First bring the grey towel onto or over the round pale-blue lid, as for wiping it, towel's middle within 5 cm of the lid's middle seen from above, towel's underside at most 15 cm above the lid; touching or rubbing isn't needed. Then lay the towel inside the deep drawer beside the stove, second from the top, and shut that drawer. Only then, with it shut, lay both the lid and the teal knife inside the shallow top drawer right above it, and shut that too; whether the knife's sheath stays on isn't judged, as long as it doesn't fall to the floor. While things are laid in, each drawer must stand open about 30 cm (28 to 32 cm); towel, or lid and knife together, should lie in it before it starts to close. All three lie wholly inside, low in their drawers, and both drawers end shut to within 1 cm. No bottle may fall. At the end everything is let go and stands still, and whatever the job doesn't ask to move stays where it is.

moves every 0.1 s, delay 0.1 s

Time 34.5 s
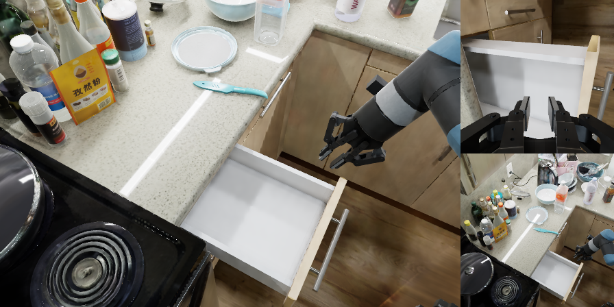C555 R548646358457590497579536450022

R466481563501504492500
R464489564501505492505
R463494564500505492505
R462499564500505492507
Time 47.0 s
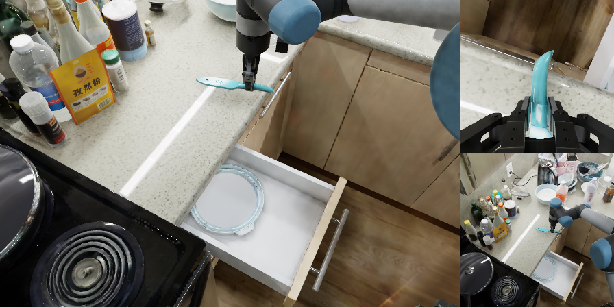C555 R515651407500600499489499401019

R515490434500472501490
R514496431501470500490
R514495431501470500490
R513495431501470500490
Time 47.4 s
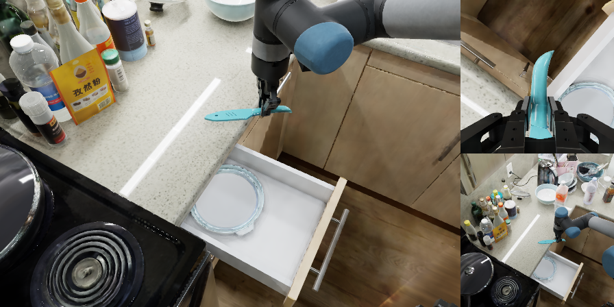C555 R522649383500600499525499403019

R513495431501470501490
R514498430501470501490
R514500431501470501490
R515514437500470500490
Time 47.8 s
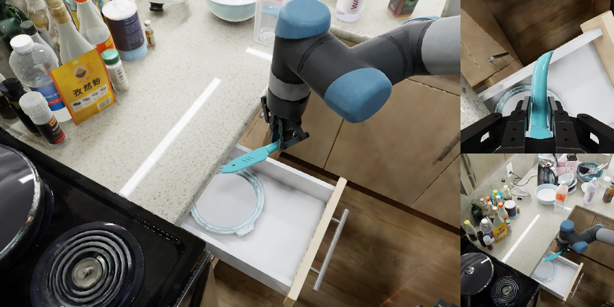C555 R528649358500600500558500418019

R516527444500470500490
R515547463500471500490
R513558479501471501490
R507566494501481501490
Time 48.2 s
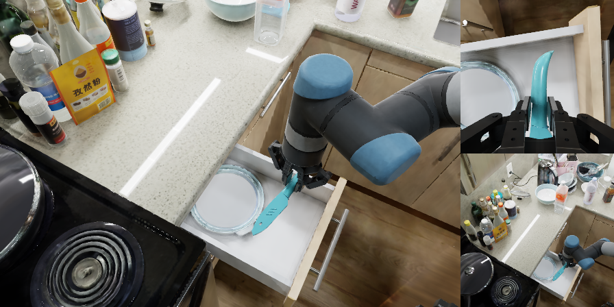C555 R534664343500600499583500445019

R503567497500491500490
R500555499
R500544499
R499527499
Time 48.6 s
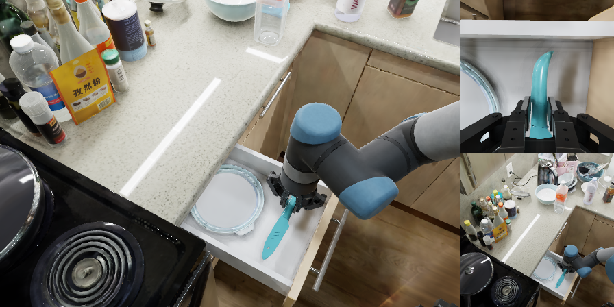C555 R535684343500600499587500451019

R499521499
R499509499
R499504500
hold
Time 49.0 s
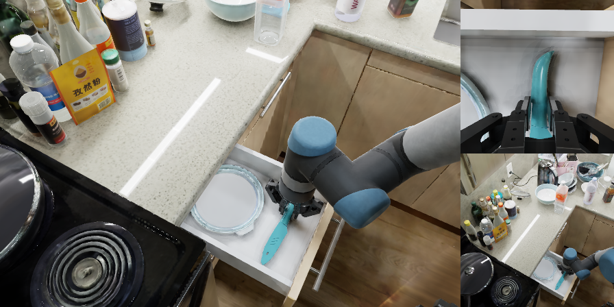C555 R535690343500600499587500451019

hold
R499500500501500500514
R499499500501500500513
R499482500500500500513
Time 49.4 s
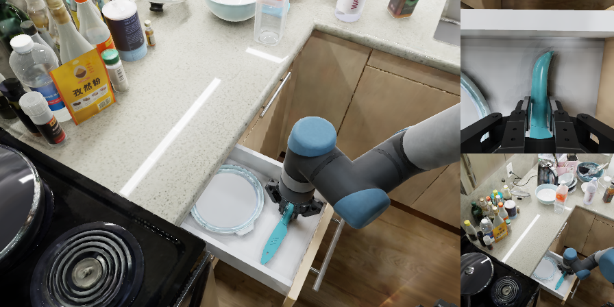C555 R535690343500600500587500451026

R500464499500500500506
R502441499
R505432498
R522441484499499507490
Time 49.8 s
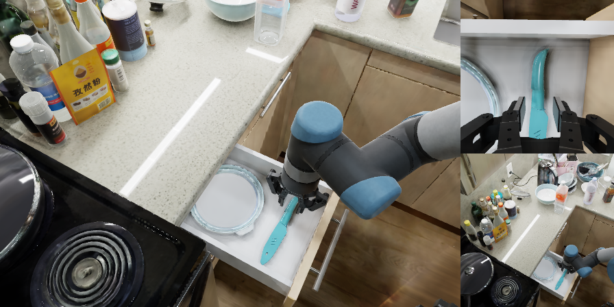C555 R535673342500600500587500451032

R538457472498498514490
R554480461497497520479
R556490460497497522488
R557506460497497522479
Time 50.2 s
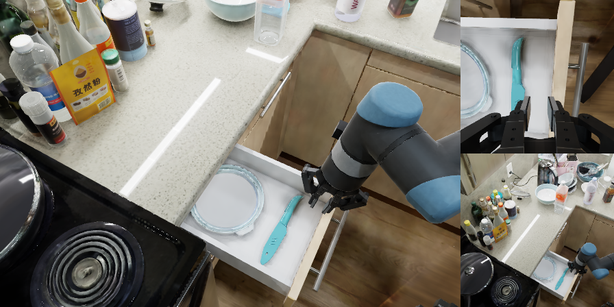C555 R552663330480598495587515454010

R555514461497497523490
R534538475497497522491
R515556488497497523500
R497561501497498517500
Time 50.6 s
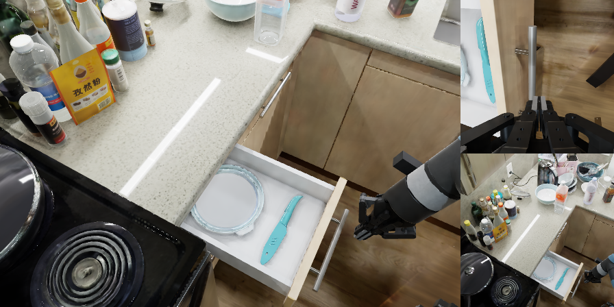C555 R565674320454588489582537456001

R494552503498499511500
R494528504499499504499
R497512501
R500499501
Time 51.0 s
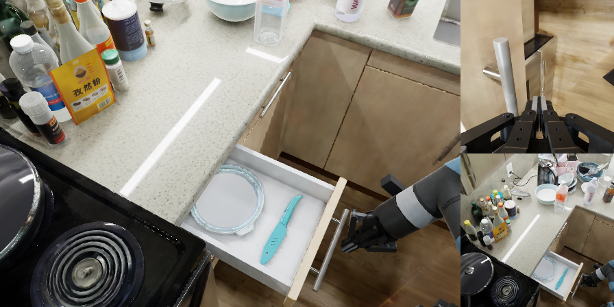C555 R564687321446583486578544456001

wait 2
R497500503
R494500504
R492500505
R492500505
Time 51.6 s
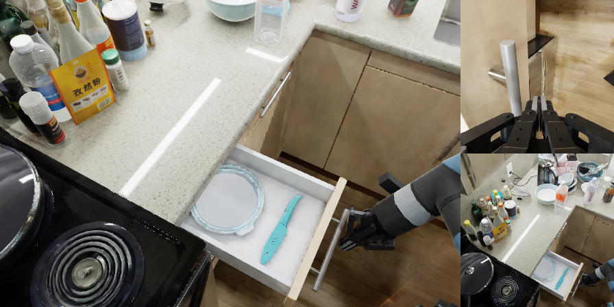C555 R562687322446583487578544456001

R488500508501500500499
R483500510501500501499
R472501516502500503499
R463501521503500505499
